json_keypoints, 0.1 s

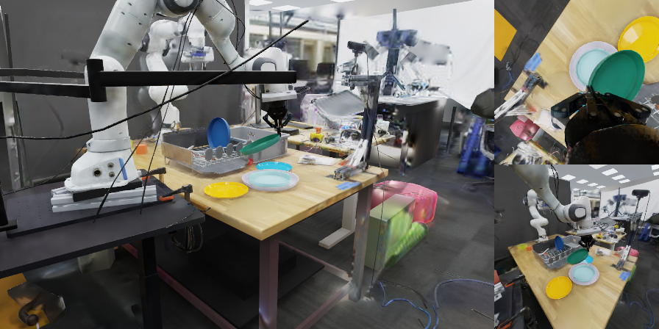R 655 -53 209, 7 -9 -99, -81 58 -11, 3. Camera -220 -1120 476, 53 80 -28, 83 -56 0
{"arm": {"points": [647.0, -42.6, 328.1, 664.3, -59.4, 210.0, 646.1, -46.4, 207.6]}}

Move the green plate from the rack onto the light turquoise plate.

{"arm": {"points": [670.9, -79.3, 289.8, 677.8, -85.9, 169.8, 662.3, -73.0, 169.9]}}
